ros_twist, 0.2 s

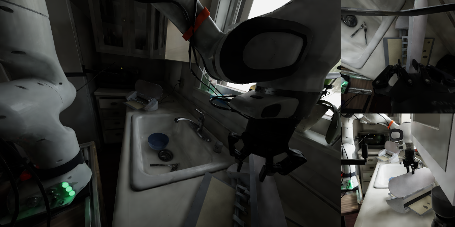R 425 -401 207, 3 -9 -100, 36 -93 10, 46. Camera 120 -421 441, 56 71 -42, 81 -58 11

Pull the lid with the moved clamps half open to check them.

twist: {linear: {x: 0.000, y: 0.000, z: 0.000}, angular: {x: 0.00, y: 0.00, z: 0.00}}
gripper: {position: 0.046}
